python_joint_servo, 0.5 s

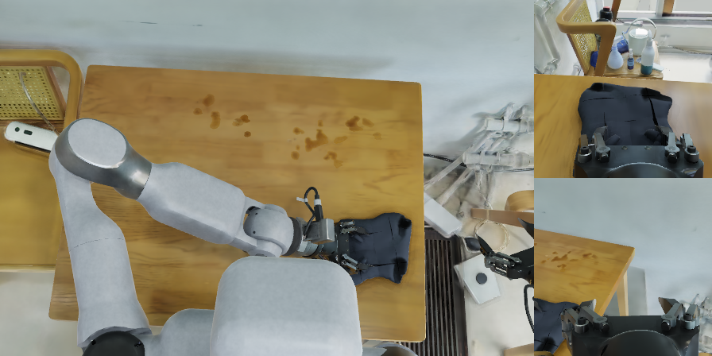R joints -132 53 109 123 51 -33 -52, 296 -442 181, 75 32 -58, 38 -92 -1, 88. L joints 151 73 -92 -118 -88 15 -18, 273 -219 23, 6 -74 -67, -100 -8 0, 64. Camera -22 -18 1414, 30 2 -95, 5 -100 0
right.servo_j([-2.306, 0.924, 1.910, 2.142, 0.885, -0.577, -0.910])
right.gripper.move(0.088)
left.servo_j([2.631, 1.270, -1.598, -2.063, -1.534, 0.258, -0.308])
left.gripper.move(0.064)

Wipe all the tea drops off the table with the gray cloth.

left.servo_j([2.579, 1.177, -1.560, -1.965, -1.474, 0.239, -0.101])
left.gripper.move(0.057)
